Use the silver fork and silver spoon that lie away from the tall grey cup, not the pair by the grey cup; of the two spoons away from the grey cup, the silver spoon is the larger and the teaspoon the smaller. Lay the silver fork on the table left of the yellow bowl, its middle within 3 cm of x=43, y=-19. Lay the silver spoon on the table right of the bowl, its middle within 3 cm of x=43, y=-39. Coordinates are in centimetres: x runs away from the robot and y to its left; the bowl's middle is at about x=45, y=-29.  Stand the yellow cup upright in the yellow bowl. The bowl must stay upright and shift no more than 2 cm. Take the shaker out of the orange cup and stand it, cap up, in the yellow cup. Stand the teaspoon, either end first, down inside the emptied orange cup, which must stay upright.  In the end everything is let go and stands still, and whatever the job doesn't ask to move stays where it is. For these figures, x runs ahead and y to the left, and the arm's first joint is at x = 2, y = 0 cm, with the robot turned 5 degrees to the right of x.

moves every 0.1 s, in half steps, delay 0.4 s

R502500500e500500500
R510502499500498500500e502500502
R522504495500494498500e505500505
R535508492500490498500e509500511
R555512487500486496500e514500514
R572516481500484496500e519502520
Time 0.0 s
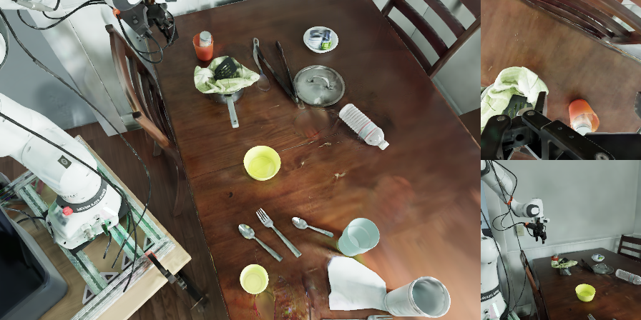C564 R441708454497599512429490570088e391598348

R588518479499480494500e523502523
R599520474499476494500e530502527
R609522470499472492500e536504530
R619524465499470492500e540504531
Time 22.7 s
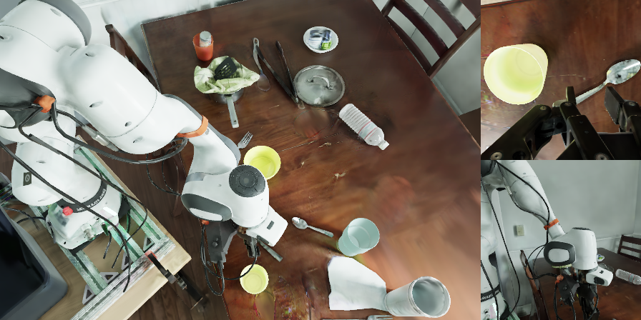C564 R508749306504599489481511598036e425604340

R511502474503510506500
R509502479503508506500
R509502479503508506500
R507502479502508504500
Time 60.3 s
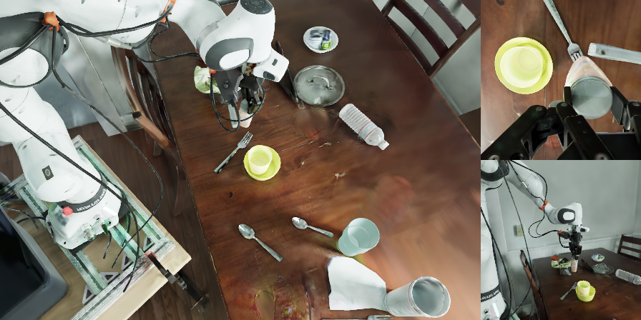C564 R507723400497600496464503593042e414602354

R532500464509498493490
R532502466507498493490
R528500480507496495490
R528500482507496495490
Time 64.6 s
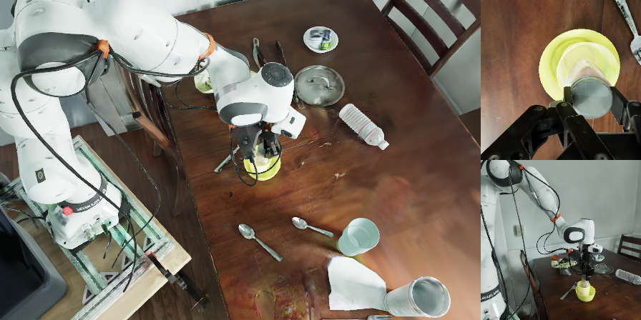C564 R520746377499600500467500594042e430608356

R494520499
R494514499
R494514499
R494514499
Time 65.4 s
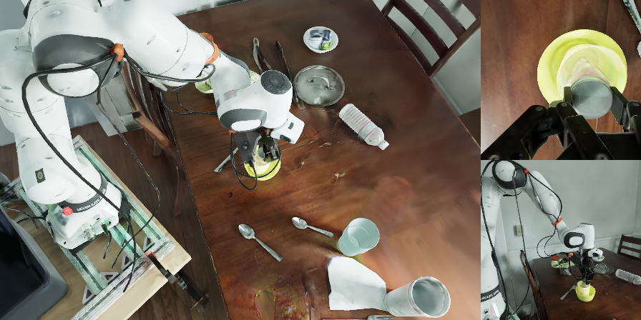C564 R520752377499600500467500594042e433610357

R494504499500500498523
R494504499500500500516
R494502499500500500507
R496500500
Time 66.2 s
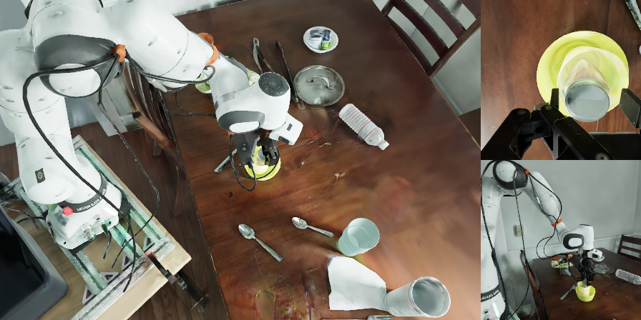C564 R519753377500600500467500594065e434610357

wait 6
R500464498
R499430494500498500500
R499422478500480500500
R495426460498464502500
R494452436497452504500
R490478423495446505500
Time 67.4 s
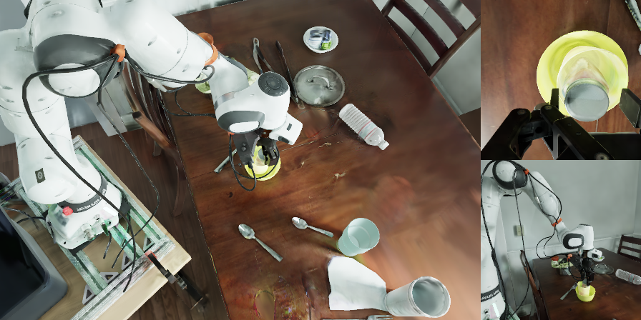C564 R520752377501600500467500594065e433610357

R492500416495444505467
R490514419495442505467
R492518420495442505470
R497520424496442502480
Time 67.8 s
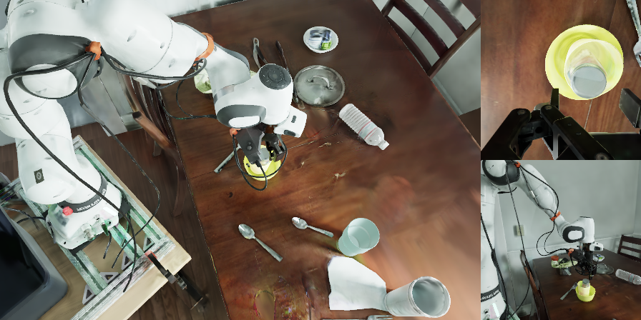C564 R521742374502600502452499587065e427606354

R501522427496442502490
R503526429496442500500
R507530431496442500500
R509532430496442500500
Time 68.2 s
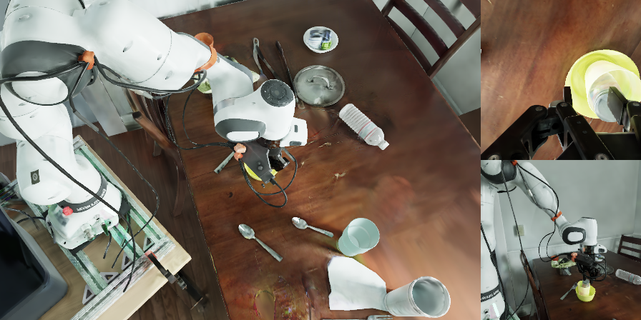C564 R520743364501600502429499570037e427606351

R509534430498442500500
R512536432498442498500
R512536432498442498500
R512536434498442498500
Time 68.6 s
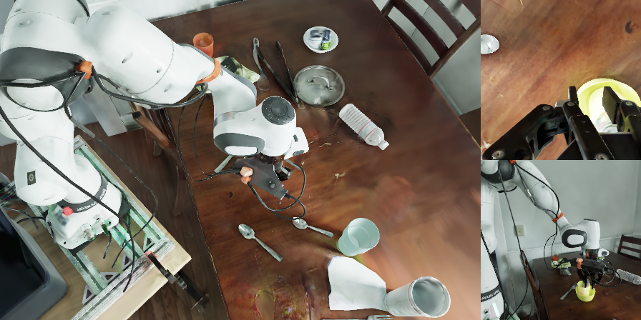C564 R520745354500600501412499547032e428606348

R512534434498442500500
R512534434498442500500
R514534434498442500500
R516534434498442500500
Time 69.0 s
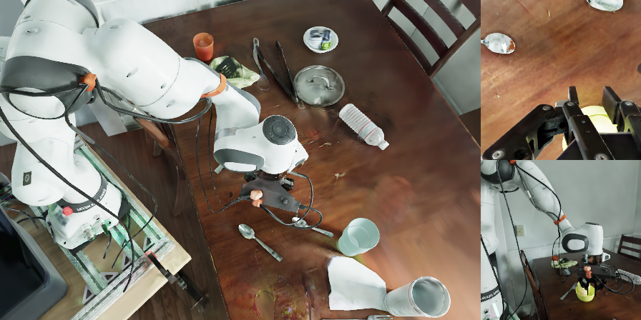C564 R521749344500600501402500520032e431607346

R518534433498440500500
R522534433498440500500
R522534431498440498500
R524534431496440499500
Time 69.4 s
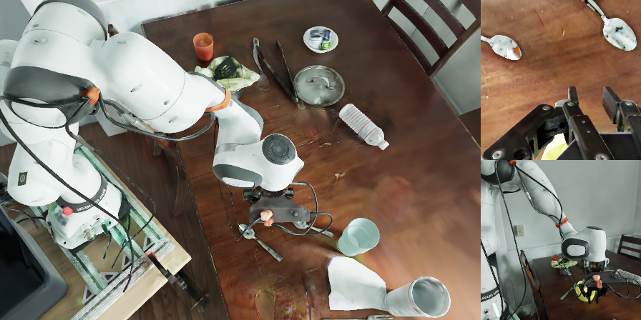C564 R520752335500600501400500492032e433609343

R521536429496440500500
R522534433496444500500
R520530449496458500500
R521528455498462500500
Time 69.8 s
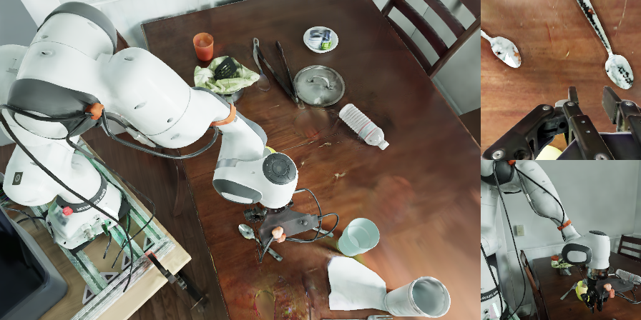C564 R521755326500600502407501464032e436610339

R519526461498466500500
R517524462498468500500
R516520466496476500500
R516520468496478500500
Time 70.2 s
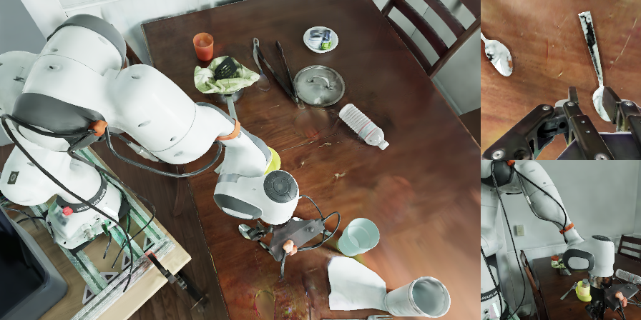C564 R521758318500600501419501442032e439612335

R517520472496480500500
R515520472498478500500
R515518476498484500500
R513518474498484500500
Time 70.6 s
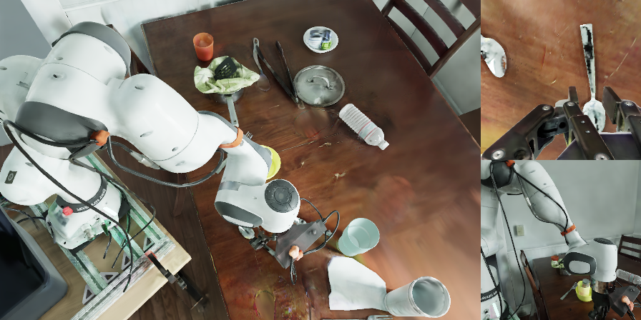C564 R522760314500600501427501432032e440613333

R515518474496484500500e513518462
R513518478496486500500e514516464
R514518482498492500500
R512516484
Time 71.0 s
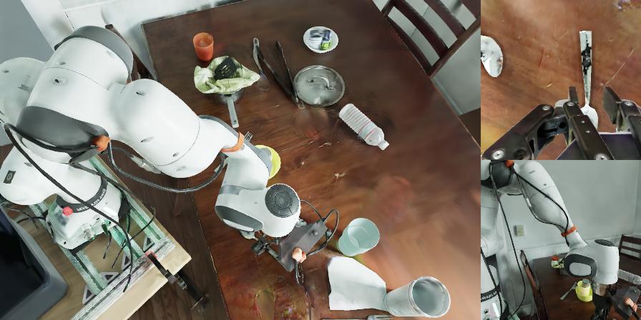C564 R522760311500600501433501426032e440614331

R513514490
R513514492
R513514490
R511514491
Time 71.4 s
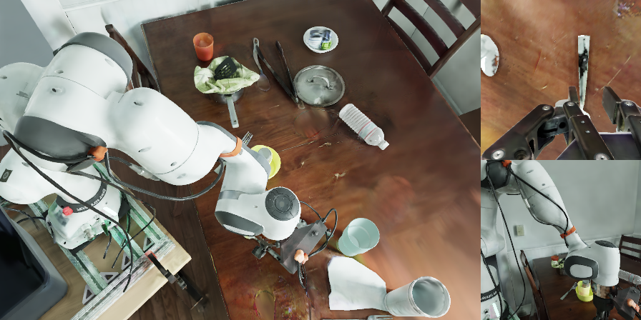C564 R522761310500600501437501423032e440614328

R509510493
R505506495
hold
hold
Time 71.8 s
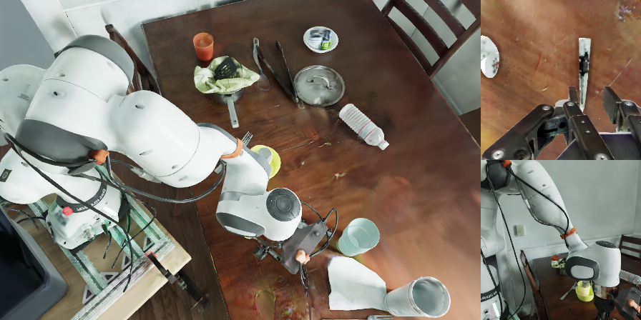C564 R523762309500600501438501422032e441615327

R498496502
R496496502
R496496500
R496496500
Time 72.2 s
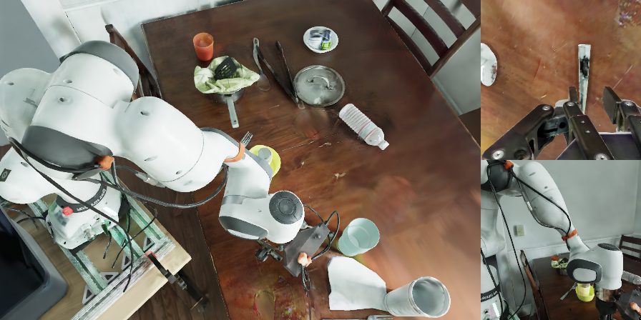C564 R524763308500600500437500422032e442616326

R496496500
R496496500
R496496500
R496496500
R496496500
R496496500
R496496500
R496498500
R496498500
R494498501
R494500501
R496500500
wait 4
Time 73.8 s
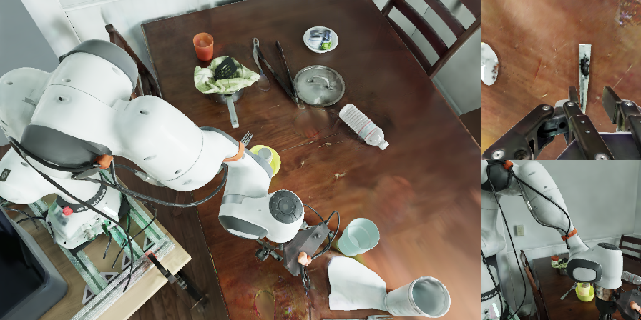C564 R524763309500600500437500422032e442616326

R498520500
R498536498
R498540498
R504548498
R505550495
R509548495e527530472
R509544495e525530473
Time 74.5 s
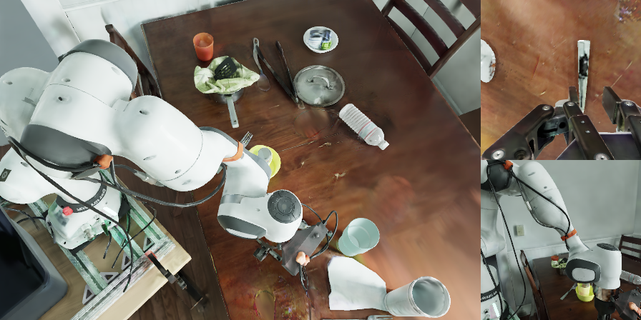C564 R523764309500600501437500422032e442616326

R514540496
R516536498
R518534500
R518532500
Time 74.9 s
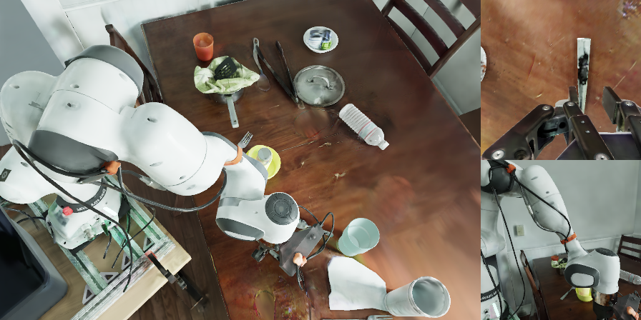C564 R521768309499600500438499422032e444618325

R520530500
R520530500
R520526498e517524474
R522524497e515522474
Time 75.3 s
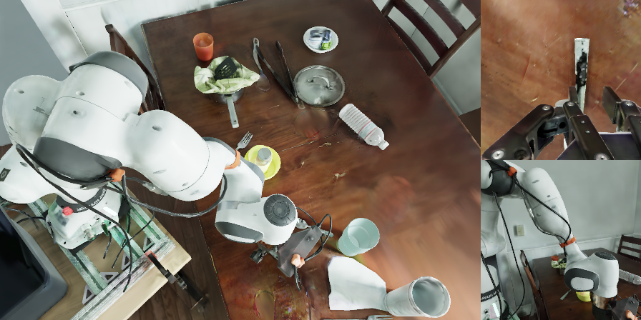C564 R521771309499600499438499422032e445620324

R522520497
R522518497
R522518499
R522518501
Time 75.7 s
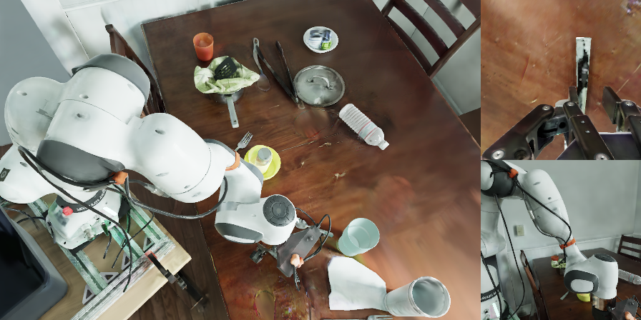C564 R521773309499600499438499422032e446620323

R518518500
R512514499
R506508499
hold
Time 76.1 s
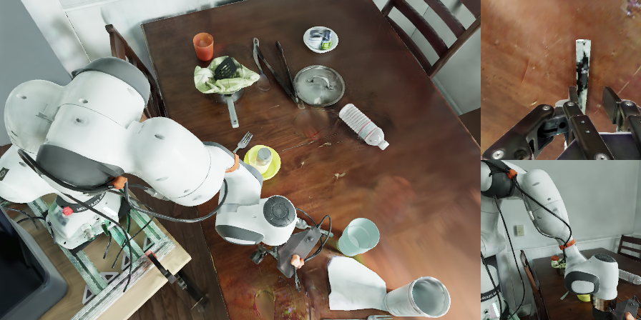C564 R521773309500600499438499422032e446621322

hold
R498494500
R498494500
R496496500
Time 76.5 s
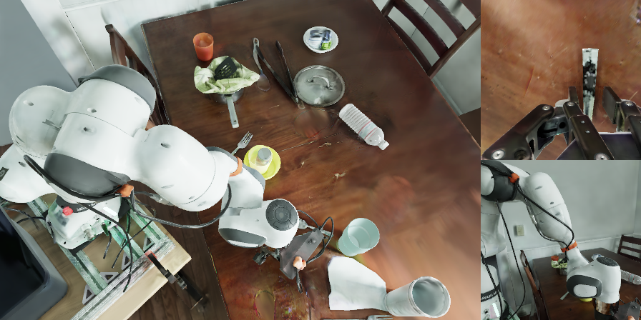C564 R523776308500600500437501422032e448623320

R496496500
R496496500
R496496500
R496496500
R496496500
R496496500
R496496500
R496496500
R496496500
R494498501
R494498501
R496500500
hold
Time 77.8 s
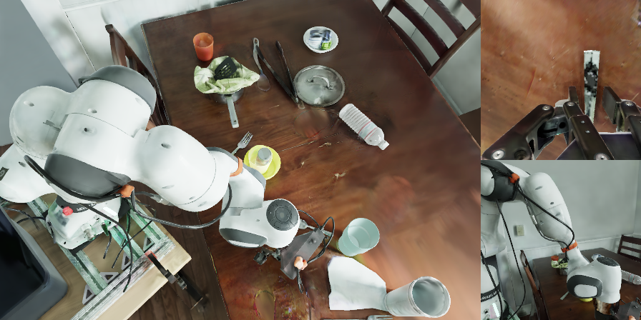C564 R524775308501600500437501422032e448623320

hold
hold
R500500500500500502468
R500500500500500502468
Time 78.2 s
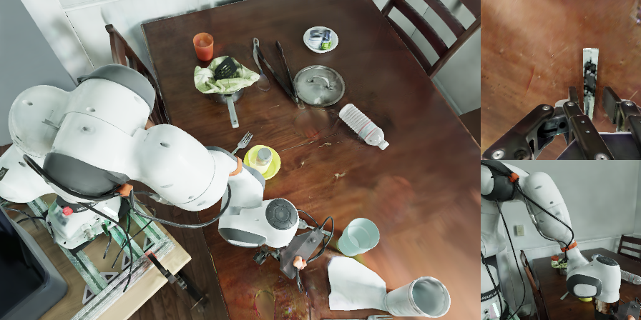C564 R523775309500600500437501422032e448623320

R500500500500500502471
R500500500500500502481
R500500500500500502488
R500500500500500502488
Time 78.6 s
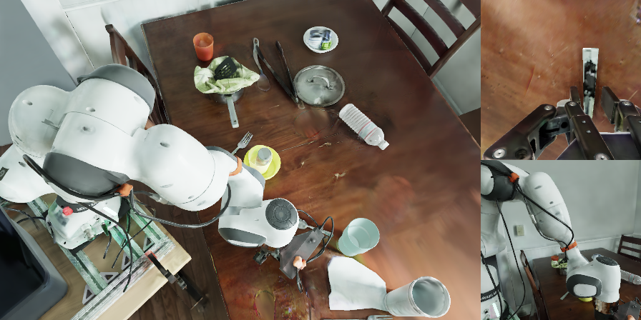C564 R523775309500600500437501422024e448623320

R500500500500500502488
hold
hold
hold
hold
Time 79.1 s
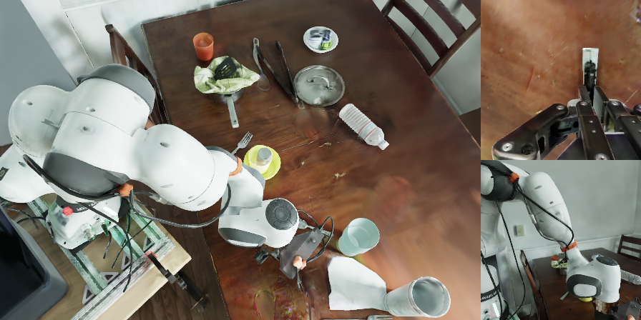C564 R523775309500600500437500422011e448623320

R504474503
R505446505
R506436515500516498490
R505434526500532498490
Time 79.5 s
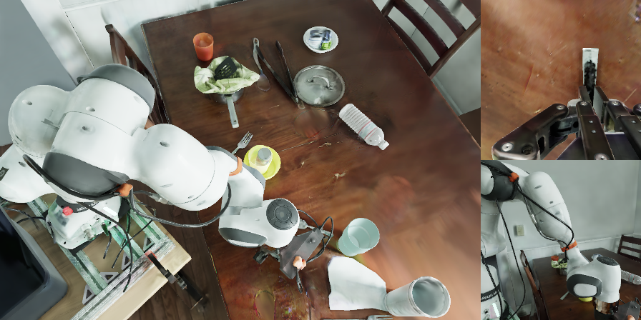C564 R523775309499600500437500422011e447623320

R503446538502546498490
R498458547502552500490
R496470551502554500490
R496474549502556500490
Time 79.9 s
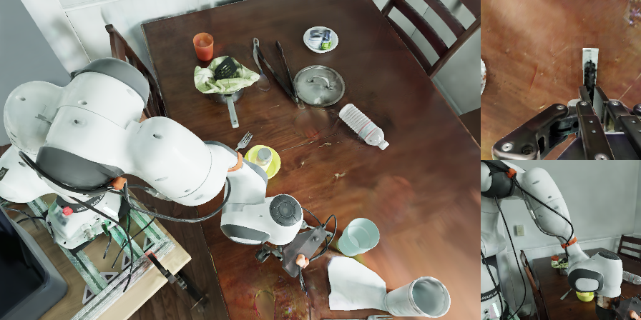C564 R524770309499600499435499424011e446620322

R496478547502556500490
R497480545502556500490
R497482543502556498490
R499484544502556498490
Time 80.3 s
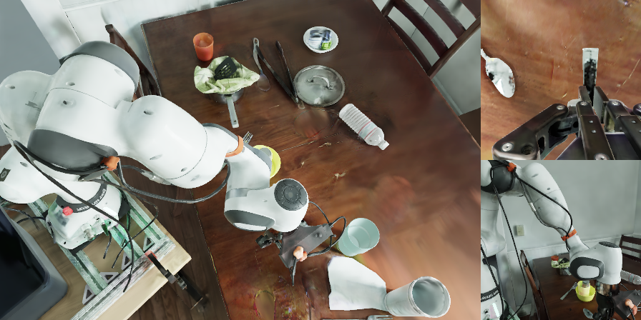C564 R526763315500600499418499442011e443617327

R497488545500556498490
R498492547500558500490
R500496546502558500490
R502498546502558500490
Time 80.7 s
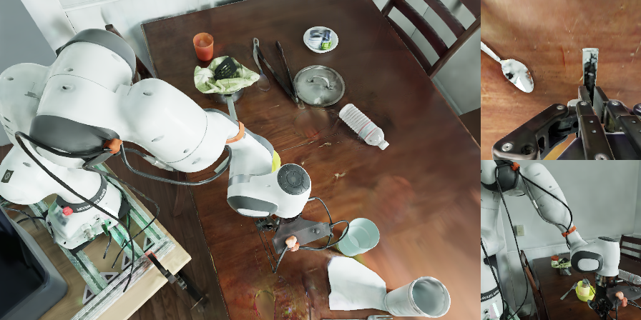C564 R528760323500600500406499466011e443615331

R503502544502556498490
R505506542502556498490
R509510543502556498490
R511514543502558498490
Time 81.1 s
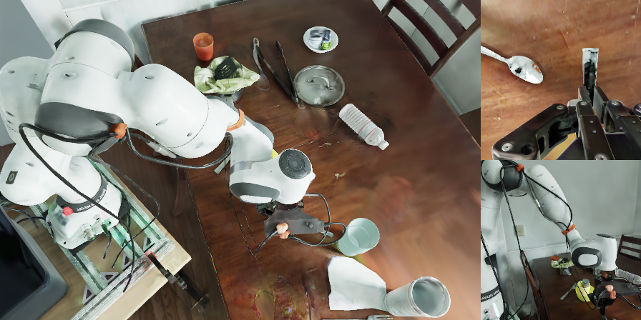C564 R529759331499600499400499494011e443615336

R515520540502558498490
R517526540502558498490
R521534538502556498490
R523542535502556498490
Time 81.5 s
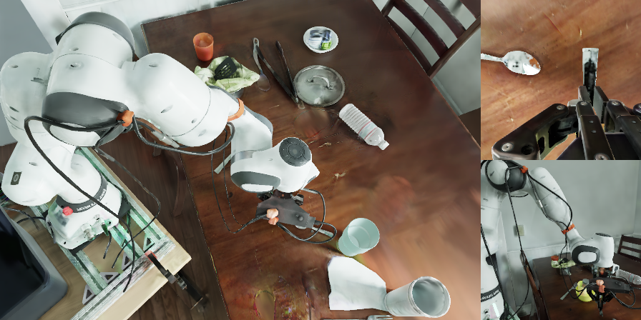C564 R529760338499600499402499521011e443615340

R524552529501542496490
R525556521501528496490
R524554513501518496490
R525552503501512494490
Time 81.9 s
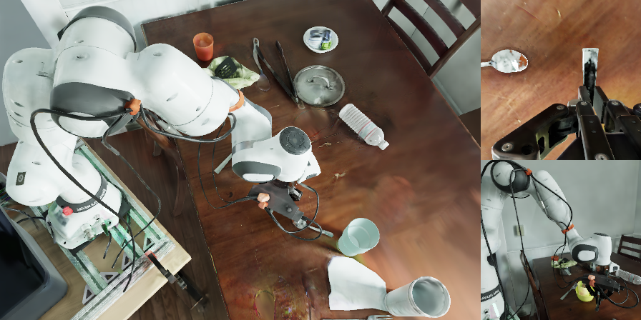C564 R529761345498600499412499547011e444616344

R524546497501508494490
R522542495501506494490
R522534495501504494490
R522534495501504494490
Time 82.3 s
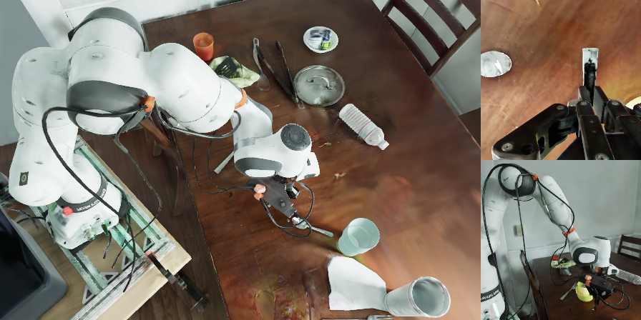C564 R529766350497600500419498559011e448619346

R520534496501504494490
R520530496501504494490
R518530496501504494490
R518530496501502494490
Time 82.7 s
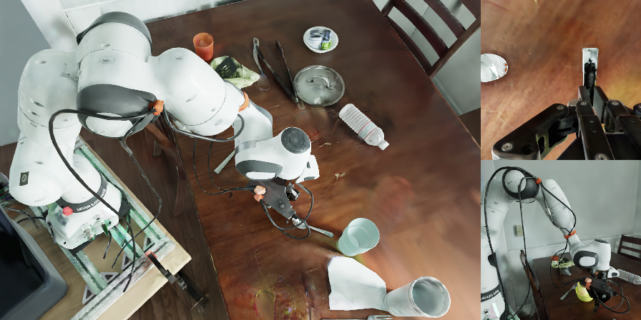C564 R530770350497600500420498560011e450621346

R518526496501502494490
R518522496501502494490
R520520496501502494525
R520518496501502492525
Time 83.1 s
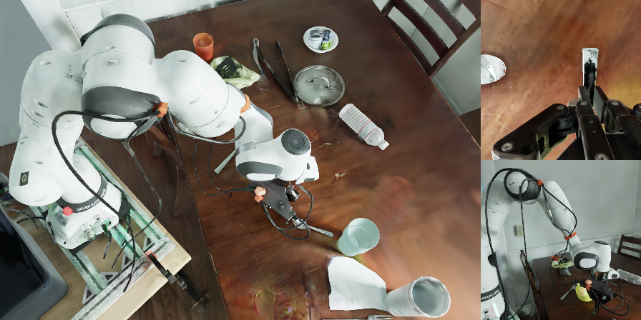C564 R530771350497600500420498560011e451622347

R518518496501502492524
R513518494501502494515
R507514495500500498505
R504508498
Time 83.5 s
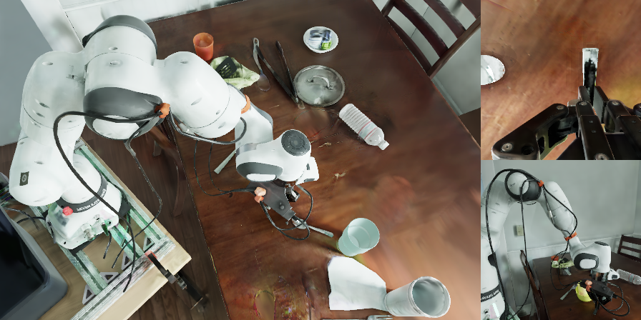C564 R530772350497600500420498560016e452623347

hold
R502496502
R500496500
R498496500
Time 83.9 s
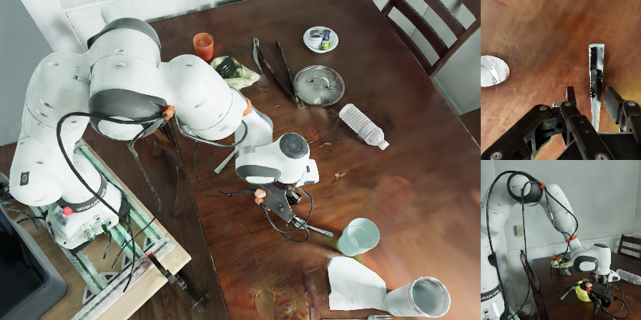C564 R532775349500600500421500562036e453624347

R496496499
R496498499
R496498500
R496498500
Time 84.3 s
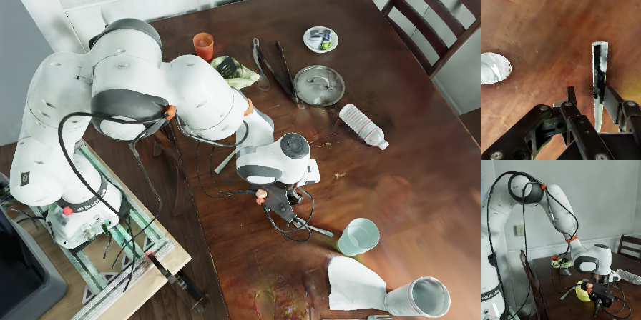C564 R533775349500600500421500561035e454625347

R496498500
R496498500
R496498500
R496498500
R496498500
R496498500
R496498500
R496498500
R496498500
R496498500
R496498500
R496496500
R498496500
R498496500
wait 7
R505468495
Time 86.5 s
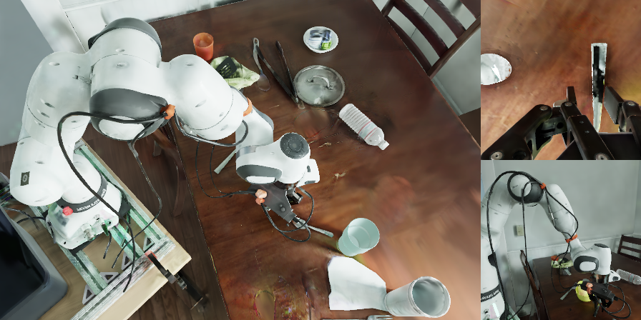C564 R532774349500600500421500561035e453624347

R509436493500502500500
R520432483501518496500
R527438474503534492500
R532460466503548490500
R530480464503554490500
R534494464503556490500
R540500465502556488500
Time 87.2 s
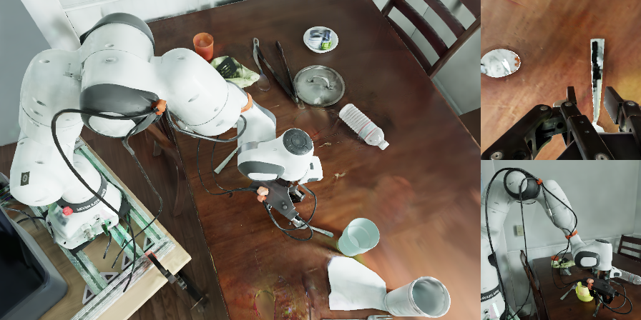C564 R534768349501600500423500564035e450621347

R550502466502558484500
R556504465502558484500
R558506465500558484500
R562510462500556484500
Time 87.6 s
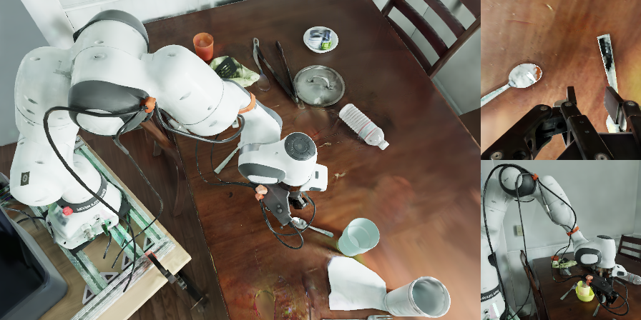C564 R537763343504600502441501581035e448619346

R564514462500556484500
R566518462500558484500
R568520459500558484500
R568520459500556484500
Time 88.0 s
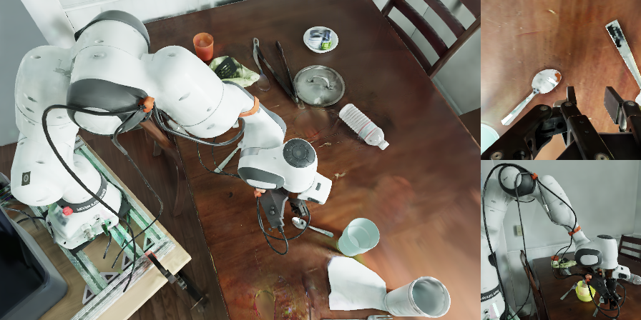C564 R541761339510599501466502594035e448619346

R557520469498540486500
R555520471497538488500
R551520472497536488500
R551518473497534488500
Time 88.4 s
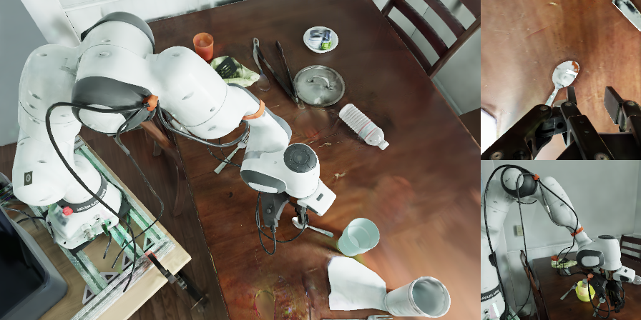C564 R547760334516599499493502600035e450621348

R546518478497526488500
R542518479497522490500
R541518477497522490500
R541518475497524490500
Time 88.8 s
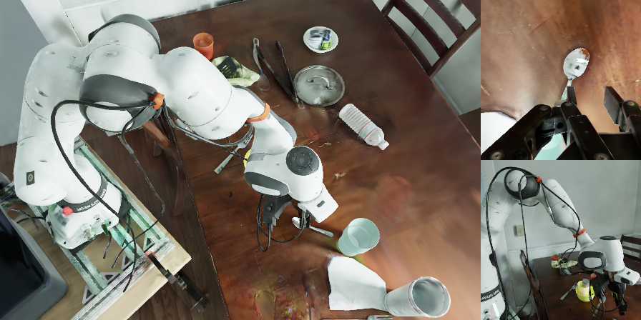C564 R551760331519598497512501599035e452623349

R538518479497518490500
R538518481497518490500
R538518481497518492500
R536518481495514493500
